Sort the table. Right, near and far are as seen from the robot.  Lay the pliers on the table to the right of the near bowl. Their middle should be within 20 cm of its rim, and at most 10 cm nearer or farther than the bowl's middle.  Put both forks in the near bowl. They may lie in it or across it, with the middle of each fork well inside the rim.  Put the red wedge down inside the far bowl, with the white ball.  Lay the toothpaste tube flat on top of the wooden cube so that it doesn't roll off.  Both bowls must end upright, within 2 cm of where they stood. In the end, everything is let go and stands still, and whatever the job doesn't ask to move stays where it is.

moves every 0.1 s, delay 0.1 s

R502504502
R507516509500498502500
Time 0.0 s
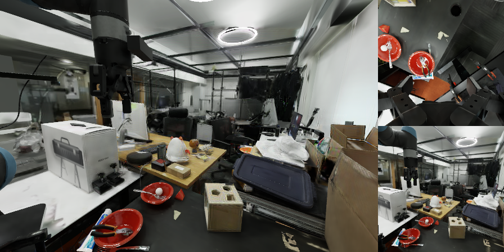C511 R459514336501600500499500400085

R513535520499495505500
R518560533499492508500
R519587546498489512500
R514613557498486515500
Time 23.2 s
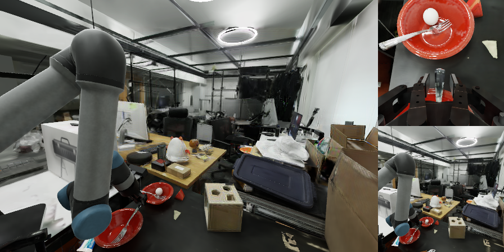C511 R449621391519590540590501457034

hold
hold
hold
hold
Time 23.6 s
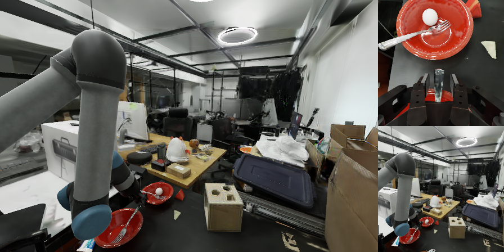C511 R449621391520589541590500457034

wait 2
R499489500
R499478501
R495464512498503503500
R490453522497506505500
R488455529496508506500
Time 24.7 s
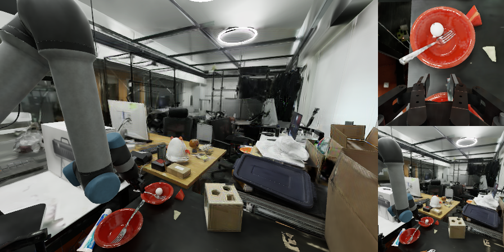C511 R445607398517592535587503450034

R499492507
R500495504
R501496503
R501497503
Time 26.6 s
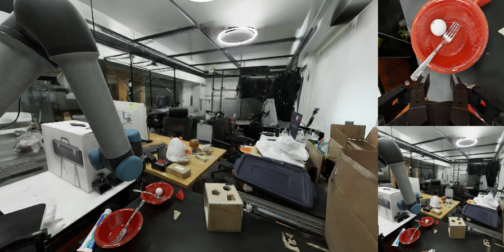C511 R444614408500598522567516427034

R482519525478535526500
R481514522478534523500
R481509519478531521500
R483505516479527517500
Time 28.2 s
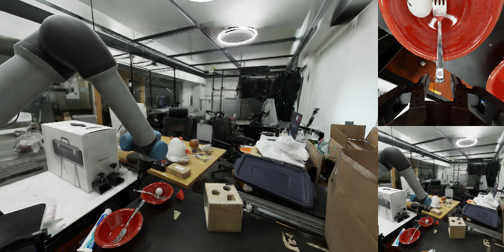C511 R435619418470595495516500401034

hold
R501505500500498500500
R500509500500497500500
R499514500500497500500
R499517500
R498516501
R498514501
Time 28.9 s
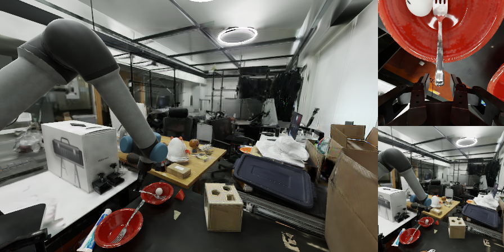C511 R435622418469595494518500402034

R499510501
R499507501
R500504501500500500487
R501501501500500500487
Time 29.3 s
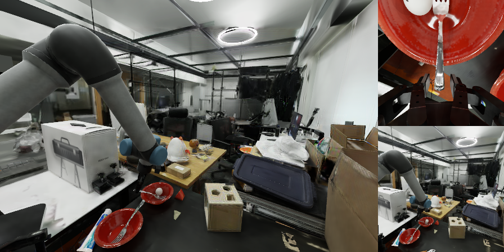C511 R434625418469595494518500402034

R501500501500500500466
R501499501500500500466
R501499500500500500474
R501500500500500500479
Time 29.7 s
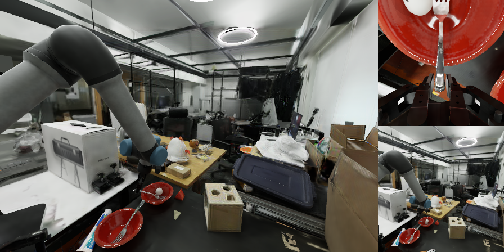C511 R434625418469595494518500402014

R501500500500500500486
R501500500500500500485
R501500500500500500485
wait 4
R500497497
R500494494
R499482491500499500490
R499471488500497500490
R494459471500491500490
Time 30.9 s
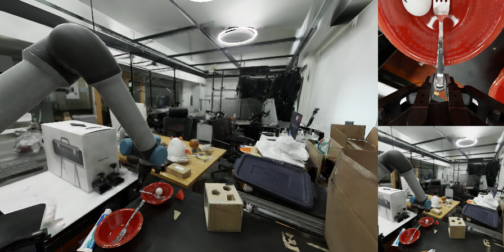C511 R435623417469595494519500402015

R491451455500486500490
R487446439500481500490
R484443429500477500490
R487456443500482500490
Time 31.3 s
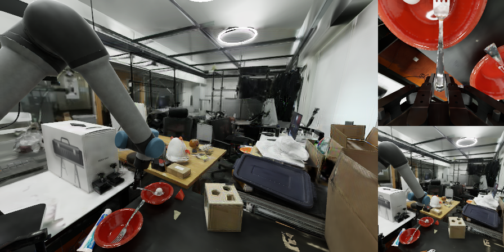C511 R433612406470595490530500405015

R486456440500481500490
R485455438501480500490
R484451431501478500490
R483447426501476499490
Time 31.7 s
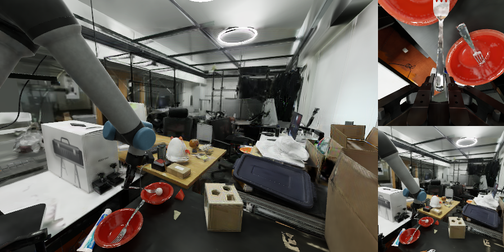C511 R430601392472595486546500411015

R486459441500481499490
R488464448500483499490
R489469455500485500490
R492477467500489500490
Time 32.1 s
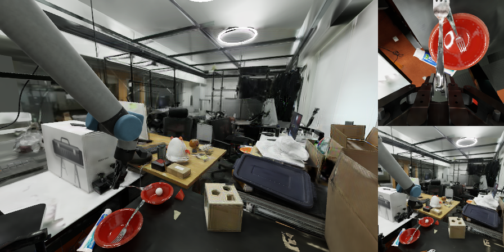C511 R427591378475595482560500420015

R494484477500493500490
R496491486500496500490
R497495492
R498497496
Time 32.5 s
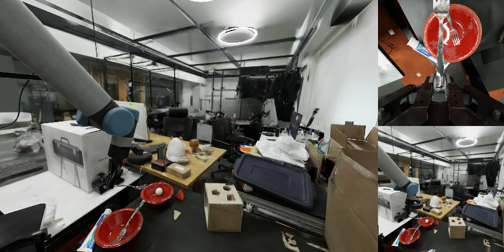C511 R426587373476595480564500423015

R499498497
R499499498
hold
hold
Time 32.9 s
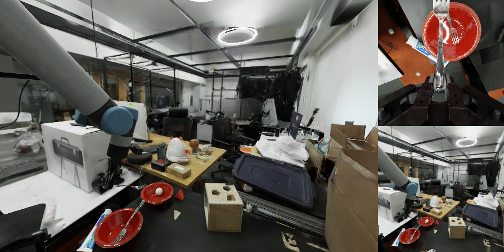C511 R425587372476595480565500424015

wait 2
R500508497500498500490
R499526484500491500490
R496548466501481499490
R491566447501472499490
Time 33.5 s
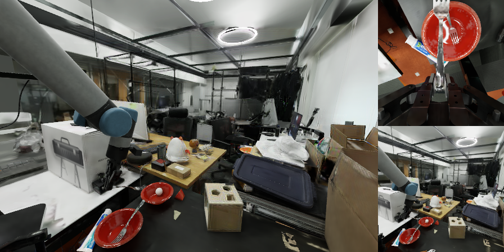C511 R425590370477595479567500426015

R486574432500466500490
R482569428499465500490
R483554437499471501490
R487535455499479501490
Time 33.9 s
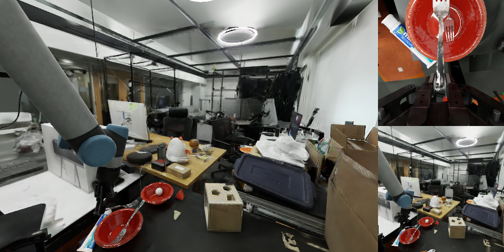C511 R422607354484595474585500447015

R491520472499487501490
R495510485499493500490
R497505493500497500490
R499503497
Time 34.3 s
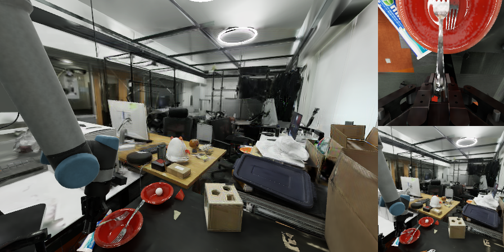C511 R421611348487595472590500456015

R499502499
hold
hold
hold
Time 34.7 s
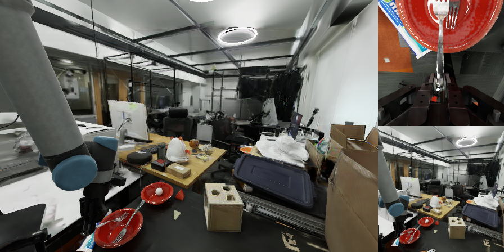C511 R420612347487595472590500457015

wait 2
R500505500
R501510501
R501515501
R501518501
R501520501
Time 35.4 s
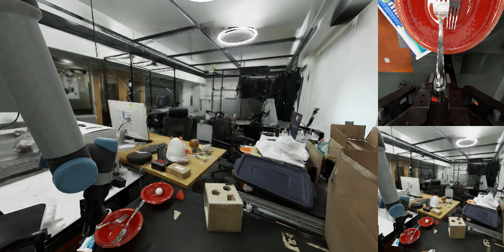C511 R420614347487595472590500457015

R501521501
R501521501
R501522501
R501519502
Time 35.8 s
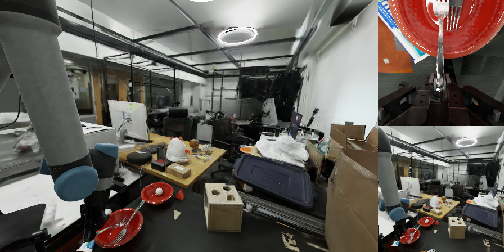C511 R420619347487595472590500457015

R502516502
R502511502
R502508502
R502505502500500500519
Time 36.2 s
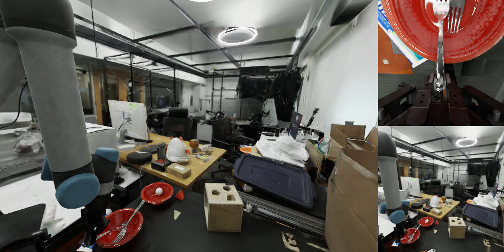C511 R420623347487595472590500457015

R501503501500500500519
R501501501500500500519
R501500501500500500519
R501500501500500500516
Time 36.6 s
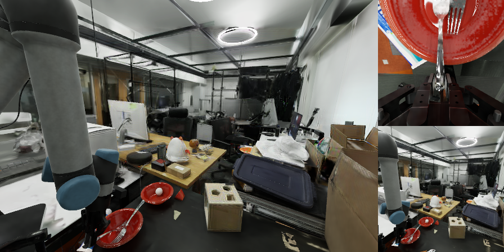C511 R420624347486595472590500457025

hold
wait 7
R500489501
R500478501
R497464512502497499500
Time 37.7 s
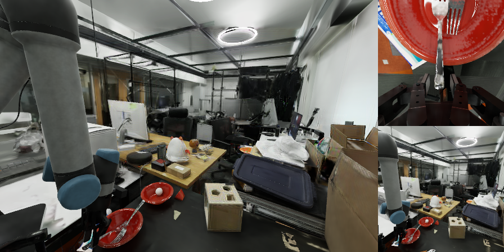C511 R420623347486595472590500457034

R493453523504493499500
R491455530505491499522
R490460534506490499522
R492472527505492499522
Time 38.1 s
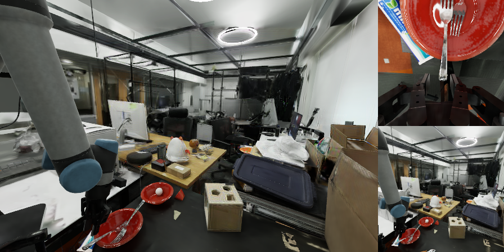C511 R419613353488596474592501461034

R494482519504494499522
R496489511502497499512
R498494506
R499496504
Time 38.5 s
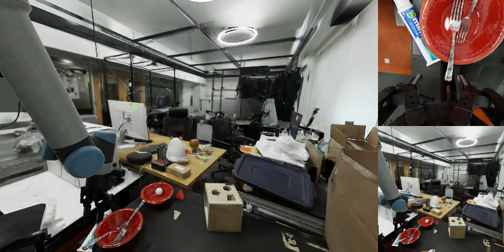C511 R418609357490597476594501465056

R500498503
R500498502
hold
hold
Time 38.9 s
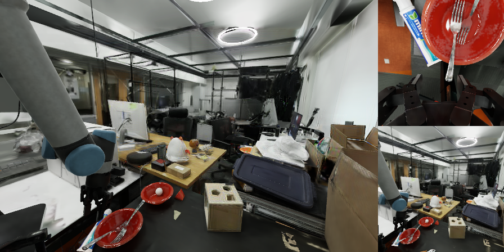C511 R417608357490597476594501465056

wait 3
R500504507502497500500
R499513527506491499500
R495525554512481498500
R487537579517473497500
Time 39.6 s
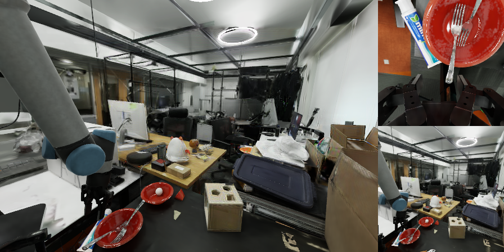C511 R417610361492597479595501469056

R477546595520466496500
R470548595521466496500
R470542579517471496500
R476530554512479498500
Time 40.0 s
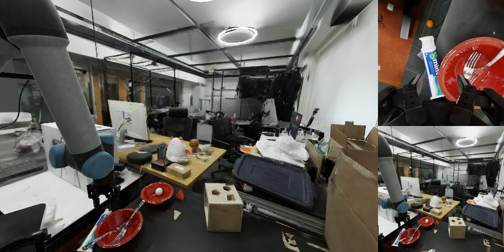C511 R413620383499600494600501495056

R483519532507487499500
R490511516504493500500
R495506507502497500500
R497504503
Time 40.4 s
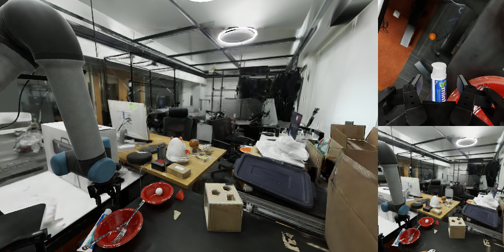C511 R409624390500600500600500506056

R498503501
R499502500
hold
hold
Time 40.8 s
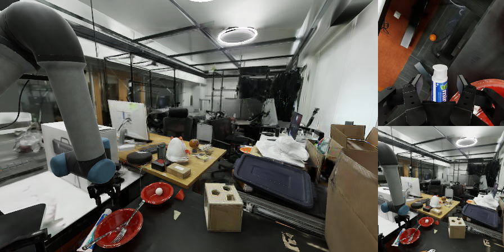C511 R408624391500600500600500506056

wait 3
R500505499
R500511500500501500500
R500516500500502500500
R501520500
R501521500500503500500
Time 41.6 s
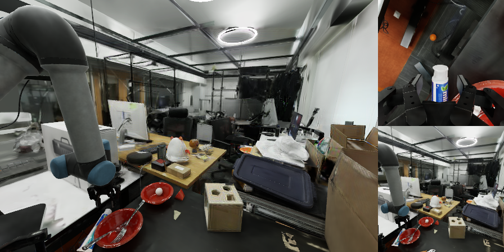C511 R408627391500600500600500506056

R501522500500503500500
R501523501500504500500
R501523501500504500500
R501520501500503500500
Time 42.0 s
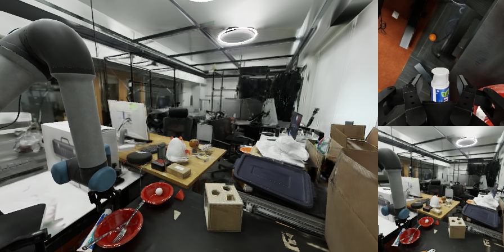C511 R408632391500600500600500504056

R501516501
R501512500
R501508500
R501505500500501500481
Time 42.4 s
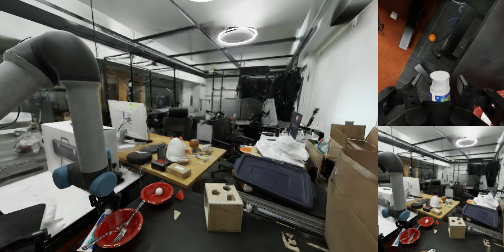C511 R408636391500600500600500502056

R501502501500500500481
R501501501500500500460
R501500501500500500460
R501500500500500500460
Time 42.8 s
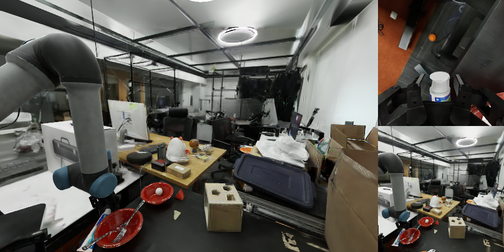C511 R408637391500600500600500502036

R500500500500500500464
R500500500500500500472
R500500500500500500472
R500500500500500500472
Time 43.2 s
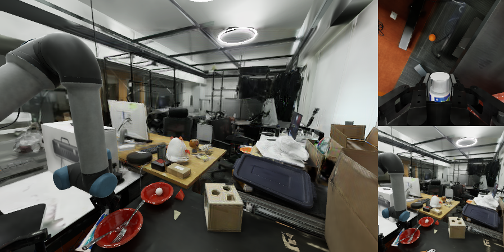C511 R408637391500600500600500502028

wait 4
R494496499
R489493497
R487482497
R486472497
R492453498
R498437499
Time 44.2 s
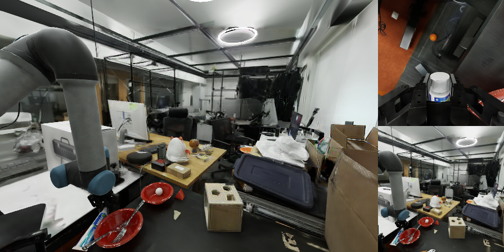C511 R406634390500600500600500502029

R518432501500493500490
R536431503500487500490
R545441504500484500490
R548451504500484500490
